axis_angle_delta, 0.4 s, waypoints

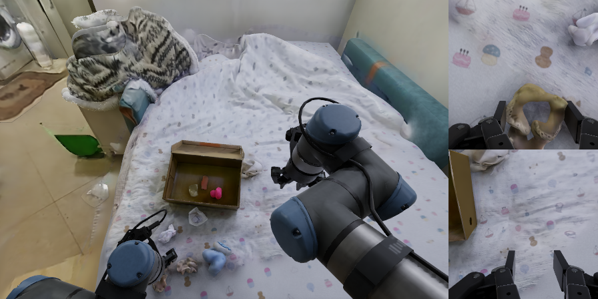R 418 -259 466, 26 -3 -97, -13 -99 0, 41. L 248 139 270, 20 11 -97, 58 -82 3, 60. Camera 67 -63 987, 69 -1 -72, -1 -100 0

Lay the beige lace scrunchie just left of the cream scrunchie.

right position: 0.0 0.0 0.0; gripper: 4.1
left position: 0.1 0.1 -0.6; rotation: -0.34 0.94 0.04 0.1; gripper: 7.8
